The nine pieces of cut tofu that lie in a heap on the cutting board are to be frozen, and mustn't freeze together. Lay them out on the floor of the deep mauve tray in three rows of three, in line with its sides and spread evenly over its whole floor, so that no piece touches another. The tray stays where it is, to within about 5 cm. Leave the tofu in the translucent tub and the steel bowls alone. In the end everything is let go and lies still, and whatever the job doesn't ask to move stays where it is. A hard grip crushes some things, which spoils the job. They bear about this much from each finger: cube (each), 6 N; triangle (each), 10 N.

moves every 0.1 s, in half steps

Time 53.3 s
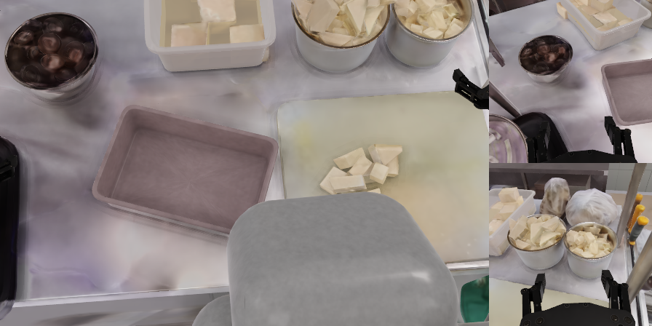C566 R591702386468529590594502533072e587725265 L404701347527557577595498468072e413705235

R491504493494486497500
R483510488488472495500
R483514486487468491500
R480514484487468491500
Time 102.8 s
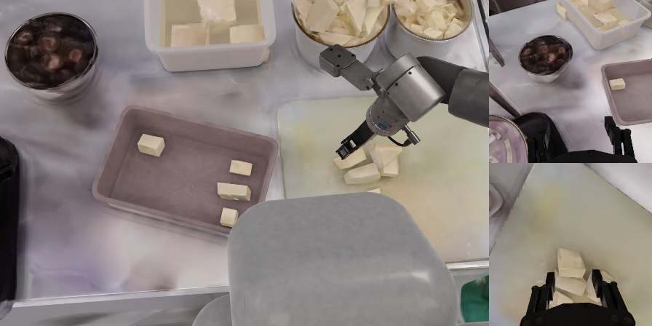C566 R546737367488598515579500562048e621648320 L404701347527557577595498468072e413705235

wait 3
R498514500496500502500
R498530500494500503500
R500540498
R500540498e489504509
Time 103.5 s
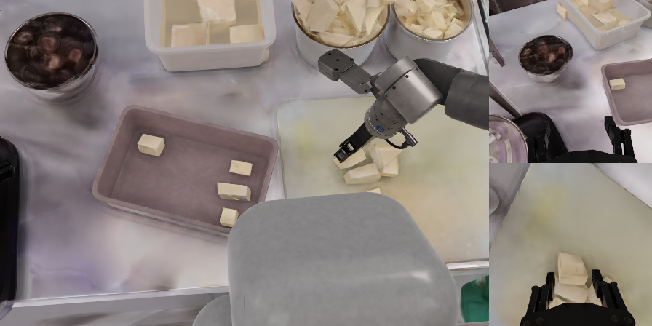C566 R546743367487598513578503562048e620650321 L404701347527557577595498468072e413705235

R498532498e487498511
R502526500
R500520500
R500522496
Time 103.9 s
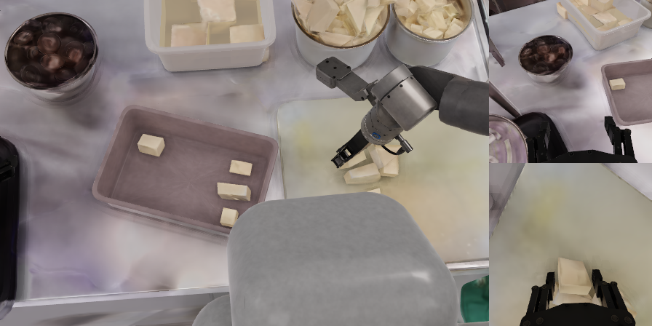C566 R546747367487598513578503562048e619651322 L404701347527557577595498468072e413705235

R500512498498500500495
R500506498498500500495
R500502500500500500495
R500502498500500500495
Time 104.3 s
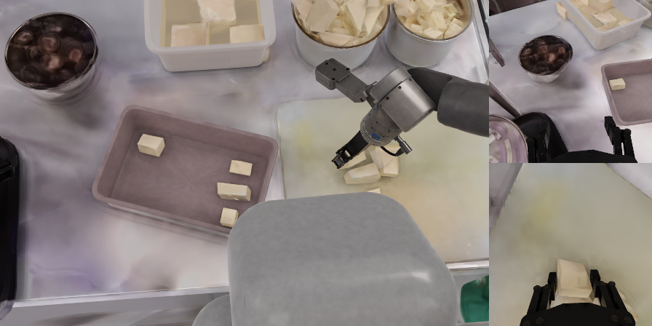C566 R545748367487598512578503562043e618651322 L404701347527557577595498468072e413705235

R500502498500500500495
R502502500498500500495
R502502500498500500495
R500500500500500500495
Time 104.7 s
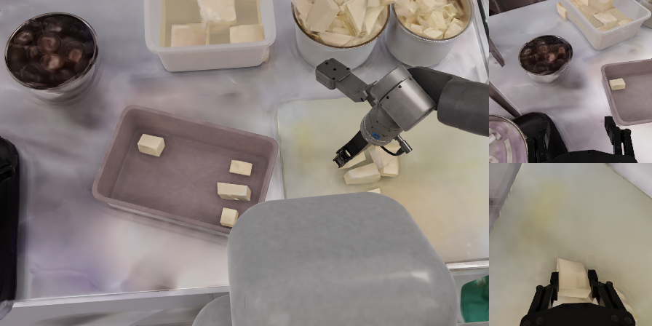C566 R546749367487598512578503562038e618651323 L404701347527557577595498468072e413705235

R500500498500500500495
R500500498500500500495
R502500500500500500495
R502490500500500500509
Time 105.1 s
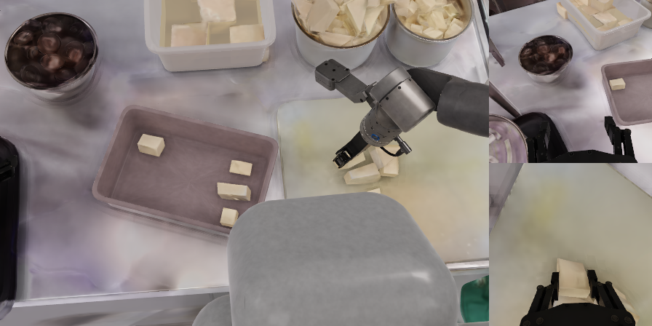C566 R546748366487598512578503562036e618651322 L404701347527557577595498468072e413705235

R500480500
R500460504e498466498
R500446504e500456496
R499436506
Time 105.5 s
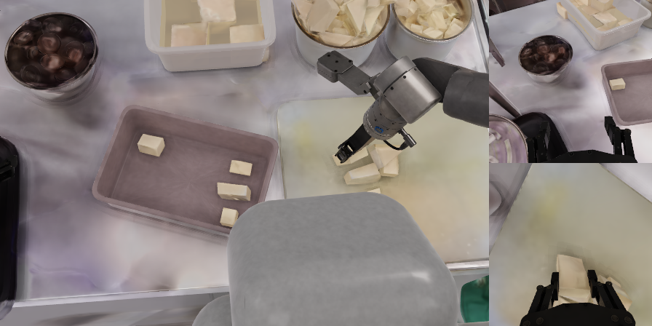C566 R545741366487599511578504562037e619646322 L404701347527557577595498468072e413705235

R502432504
R501456506
R499482508
hold
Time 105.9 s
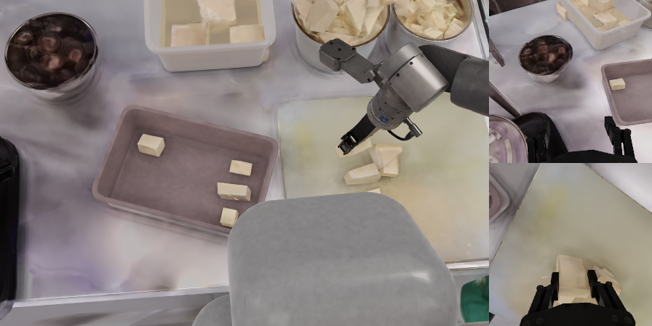C566 R546734366487598512578503562037e619642321 L404701347527557577595498468072e413705235

hold
R472498497508492505500
R446498495515482512500
R429500487513480513500
R427500487511482513500
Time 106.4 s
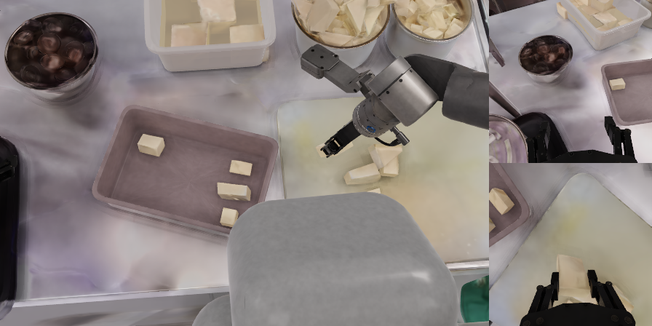C566 R535734366479596519571502571037e618644322 L404701347527557577595498468072e413705235

R425500488511482513500
R425502486511482513500
R425500486511482513500
R425500484509482513500
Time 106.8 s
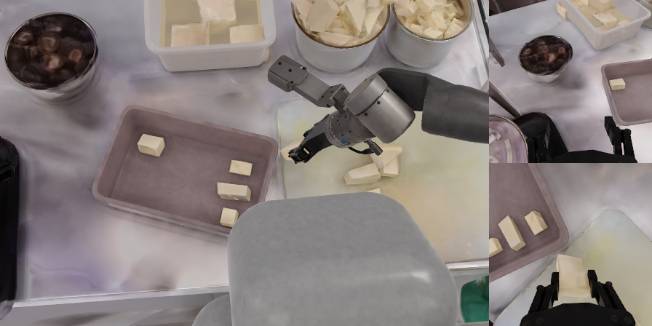C566 R520734365467591524561501579037e615647325 L404701347527557577595498468072e413705235

R447500489505488509500
R447502489505488509500
R433500491509486513500
R425500486509484515500
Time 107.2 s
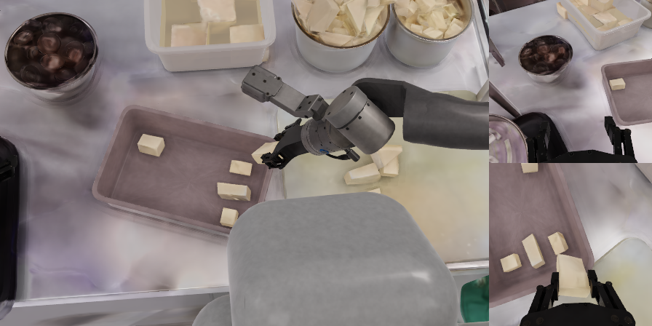C566 R508734363458587525553501585037e610650328 L404701347527557577595498468072e413705235

R449500491505488511500
R449500491505488511500
R434498493507484513500
R425500486507482515500e470536515
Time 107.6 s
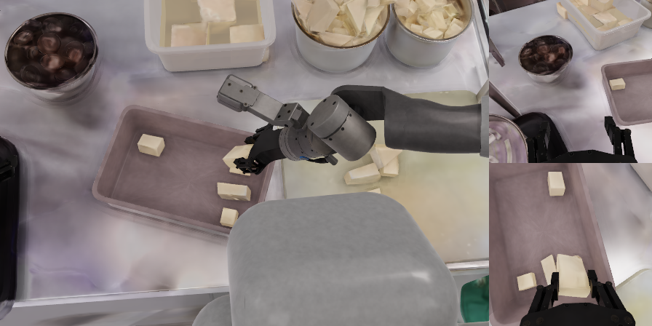C566 R496733362448582525543500590037e605653331 L404701347527557577595498468072e413705235

R448500493505490511500e481532508
R449506489501490510500
R435506491505486513500
R425510488505484515500
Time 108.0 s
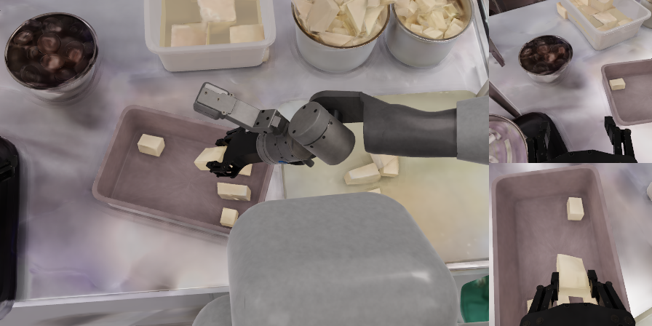C566 R483734360439576522535500594037e600658333 L404701347527557577595498468072e413705235

R451510489503490508500
R465528492503492508500e480538502
R458546494503488510500e478550502
R459558488499488510500
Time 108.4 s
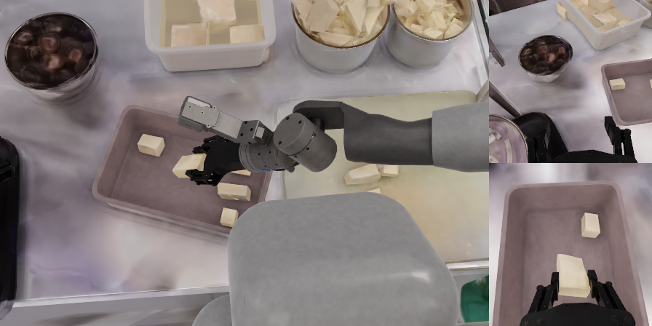C566 R474740359432571519527500596037e595665334 L404701347527557577595498468072e413705235

R475536493499494506500
R490534495
R492534497
R494538495
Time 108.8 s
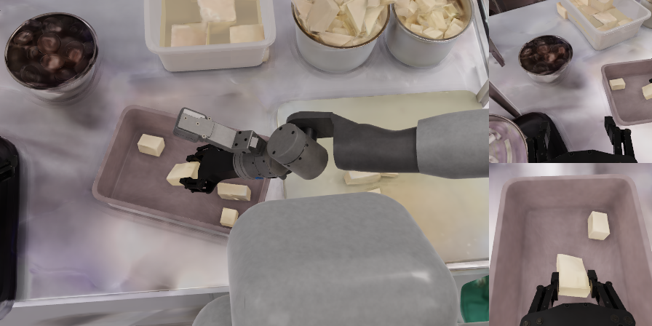C566 R472747359431570518526500597037e592670334 L404701347527557577595498468072e413705235

R494530495
R494520495
R496516496
R498514498
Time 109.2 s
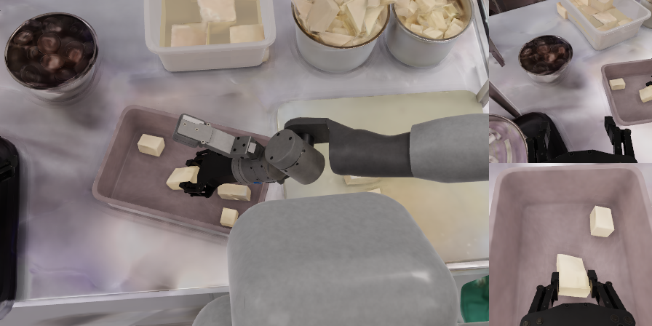C566 R471751358431570518526500597037e590672334 L404701347527557577595498468072e413705235

R498514498
R498514498e500518496
R498514498e501518494
R498514498
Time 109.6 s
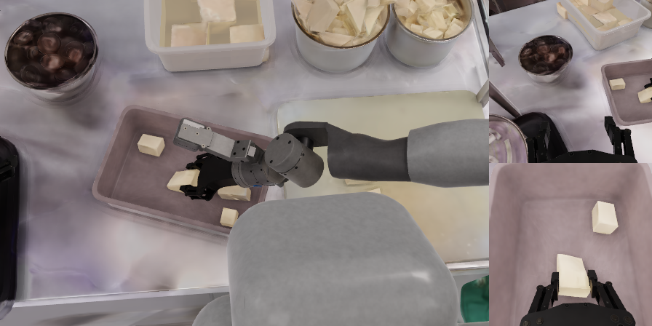C566 R471755358431570518526500597037e590674333 L404701347527557577595498468072e413705235

R498506500
R496502498500498502514
R496502498500498502508
hold
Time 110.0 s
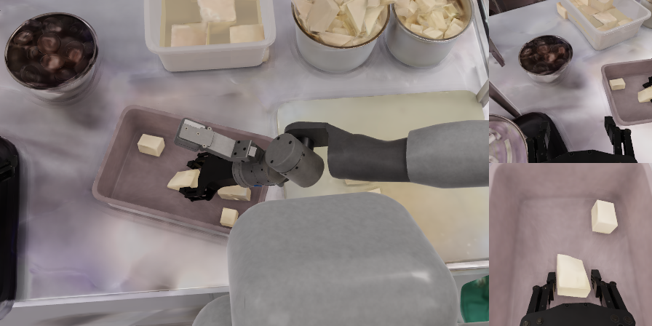C566 R471755359430569518525501597046e590675333 L404701347527557577595498468072e413705235

hold
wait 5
R500482500
R500466500
R506444505
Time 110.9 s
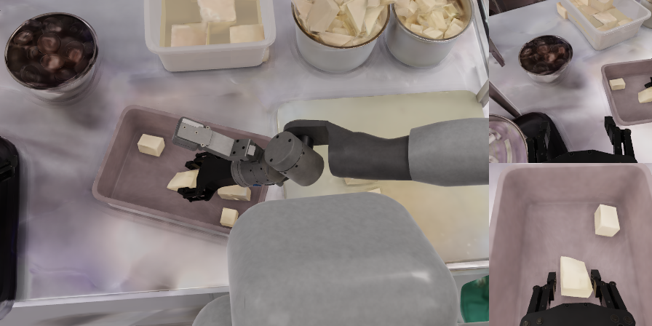C566 R471751357430569517525501597045e591673333 L404701347527557577595498468072e413705235

R511432507
R533428509503490492500
R551432511501478486500e536442500
R564450519504476484510e537446496
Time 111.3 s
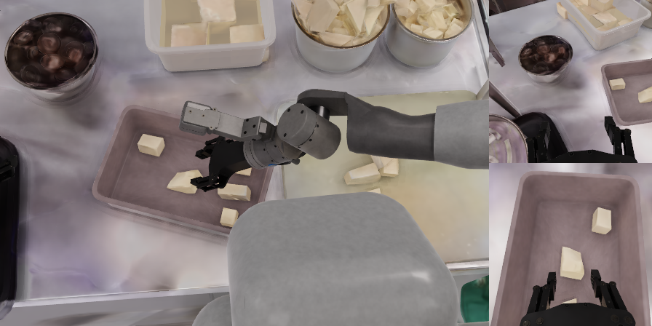C566 R479739357434574509514500599047e597664333 L404701347527557577595498468072e413705235

R569470517504478484510
R557486514501484486507
R559492516503484486500
R569496513504478484500
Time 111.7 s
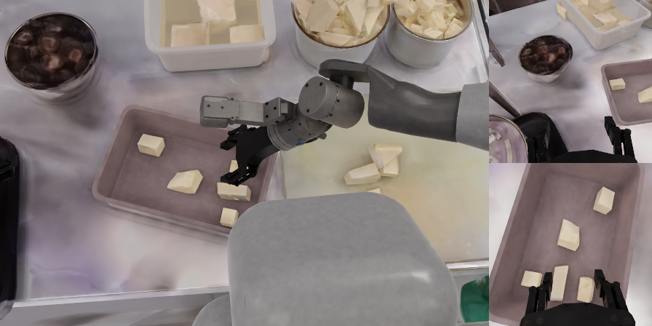C566 R491737358441581499497499600055e601655333 L404701347527557577595498468072e413705235

R559494514503482488500
R559494516505482488500e519480492
R567496513506478484500e519480490
R555494514503484488500
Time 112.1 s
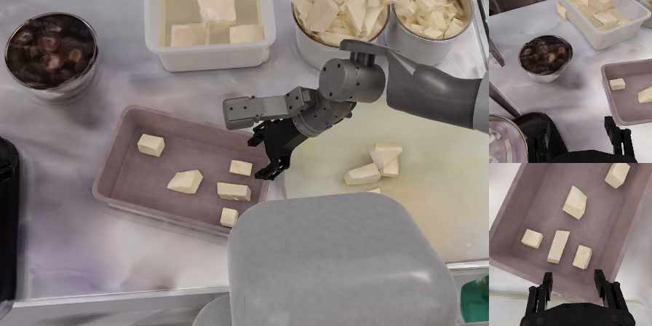C566 R504737359450586493481497598055e604650331 L404701347527557577595498468072e413705235

R555494512505484488500
R569496511507480487500
R557494512507484489500
R557494512507482489500
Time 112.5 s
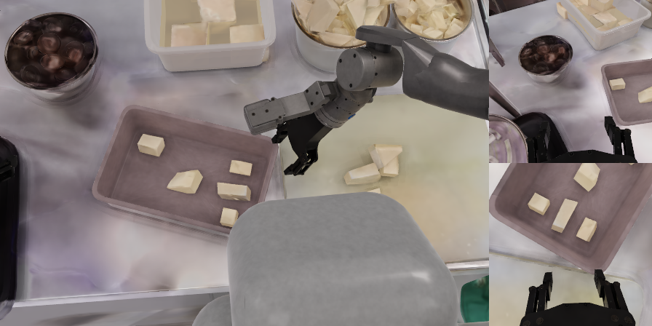C566 R516736361459591490467496594055e606645329 L404701347527557577595498468072e413705235

R567494511507478487500
R559496514507484489500e519494488
R557494512507482491500e523498486
R562494506509478491500
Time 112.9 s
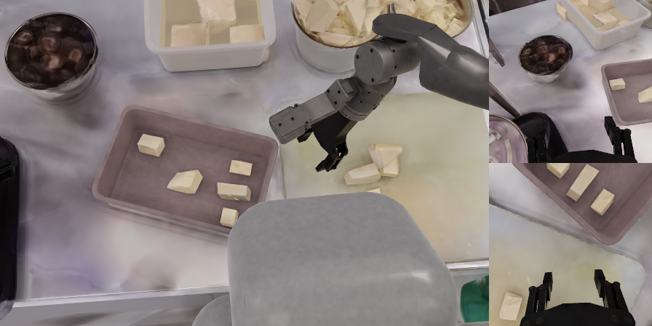C566 R529736362469594489452494587055e610643327 L404701347527557577595498468072e413705235

R553496509509484491500
R556496508507484491500
R567496509509478489500
R556494508509484491500
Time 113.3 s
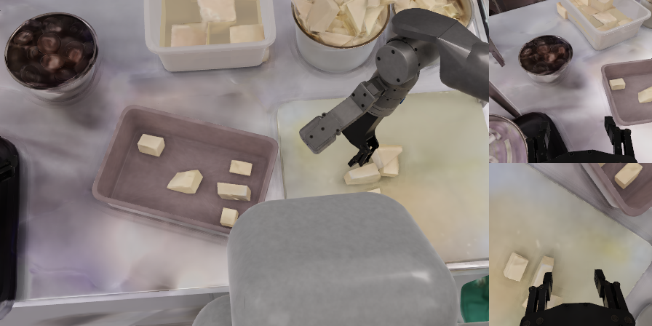C566 R541736364478597491439493579055e613640324 L404701347527557577595498468072e413705235

R550494505511482493500
R552496505511478491500
R544496504509484493500
R534494505511484493500
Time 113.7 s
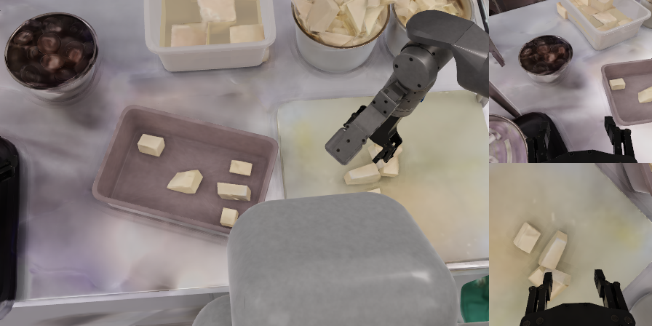C566 R551736365485599496428492569055e617637321 L404701347527557577595498468072e413705235

R530496505511484493500
R524496502508486497500
R518496502506488497500
R510496503504494498500
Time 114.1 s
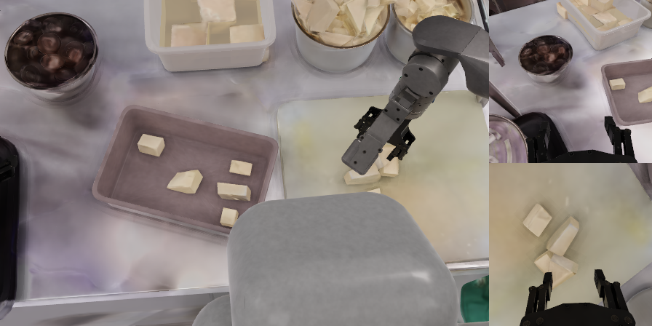C566 R555735365489599500421491561055e619636319 L404701347527557577595498468072e413705235

R508496503504494498500
R512498503506492499500
R510498501508490499500
R512498501508488497500
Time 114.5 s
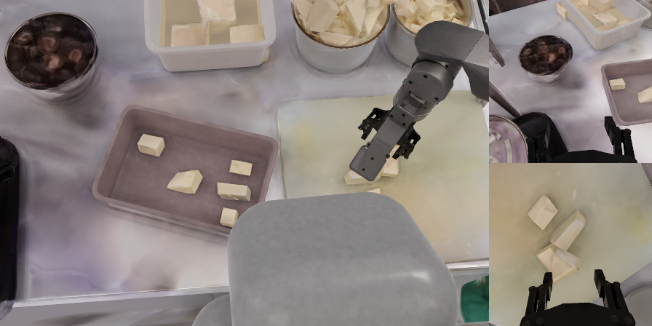C566 R558736365491600504417491555055e620636318 L404701347527557577595498468072e413705235

R512496501506488497500
R506496503504494500500
hold
hold
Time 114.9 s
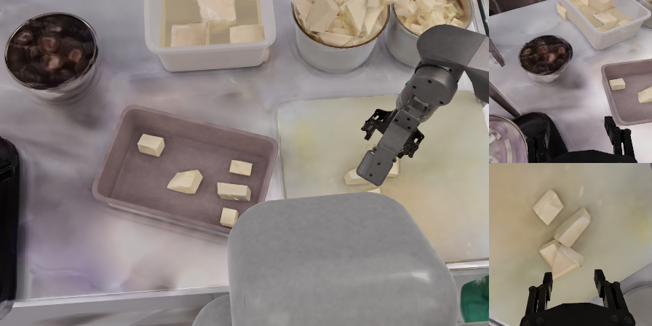C566 R559735366491599505415490551055e621635317 L404701347527557577595498468072e413705235

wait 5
R504516500502500502500
R506534501503498506500
R507540495
R505536494
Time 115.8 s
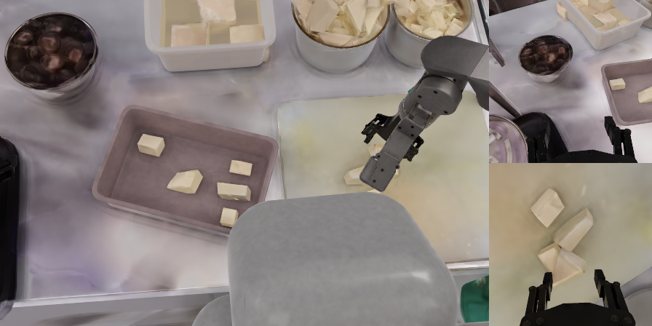C566 R560741366488599507415486550055e623638316 L404701347527557577595498468072e413705235

R502530498e504528504
R500526498e506530503
R498514498500502500495
R500504498500502500495
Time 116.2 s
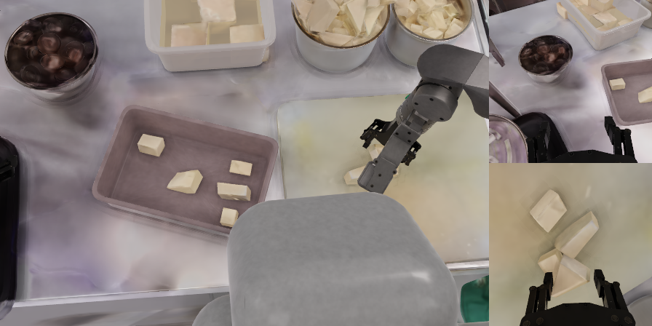C566 R560744366488599508415486550053e623641317 L404701347527557577595498468072e413705235

R500500498500500500495
R500502500500500500495
R500502500500500500495
R500502500500500500495
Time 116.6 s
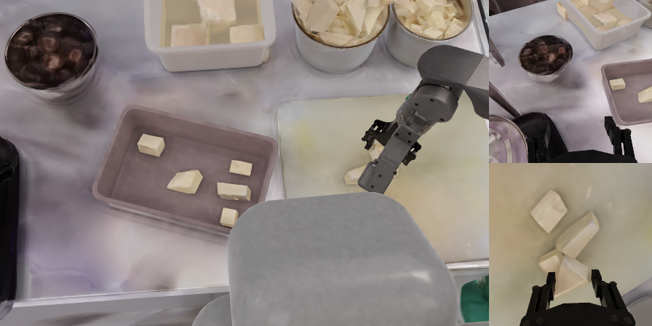C566 R560745366488599508415486550046e623642317 L404701347527557577595498468072e413705235

R500500500500500500495
R500500500500500500495
R500500500500500500495
R500500500500500500495
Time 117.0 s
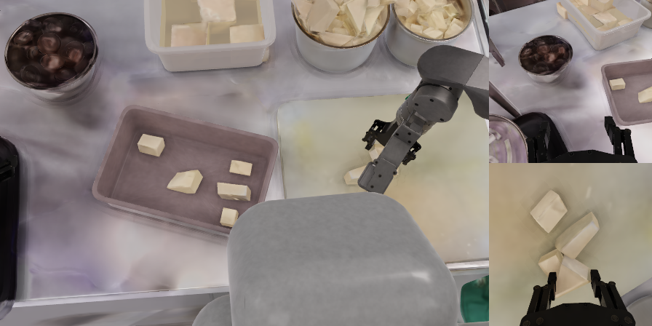C566 R560745366488599508415486550044e623642317 L404701347527557577595498468072e413705235

R500500500500500500509
R500490500
R500480500
R500458502
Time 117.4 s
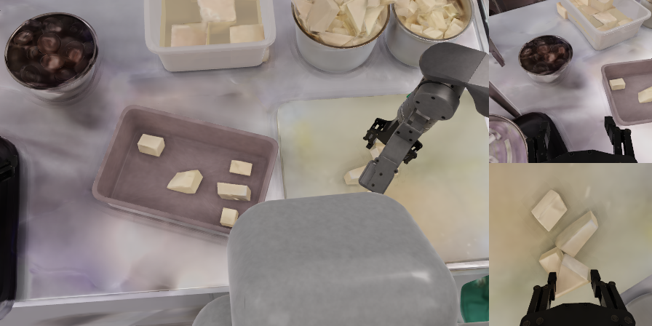C566 R560742365489599507415487551044e624641316 L404701347527557577595498468072e413705235

R500444502
R498462504
R498486502
hold
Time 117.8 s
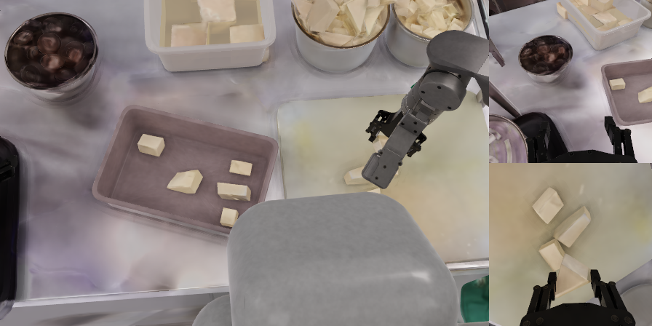C566 R560736366488599508415486550044e624639315 L404701347527557577595498468072e413705235

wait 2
R474498501
R447500503
R431500503
R427500503
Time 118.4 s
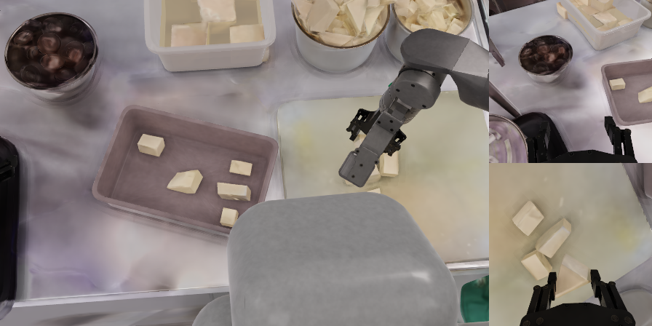C566 R550736366488599508415486551044e618638320 L404701347527557577595498468072e413705235

R429500503
R431500503
R429502503
R425502503
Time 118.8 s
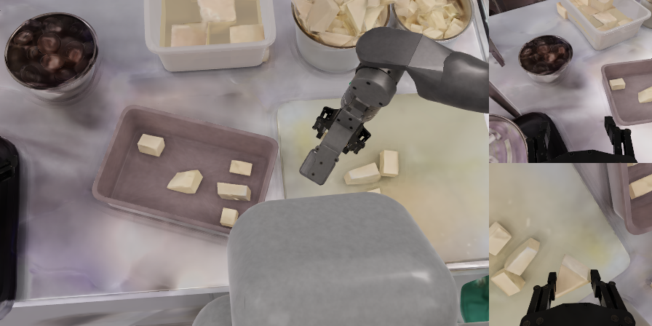C566 R535736367488599508415486551044e608638327 L404701347527557577595498468072e413705235

R450502501
R449500503502504502500
R437500504504508502500
R423500502504506504500
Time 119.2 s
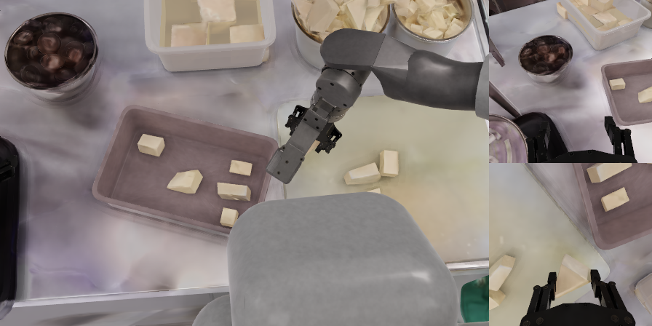C566 R523735368487599510417484554044e599639331 L404701347527557577595498468072e413705235

R448500501
R450500501504506502500
R435500504508512505500
R422500500507510507500
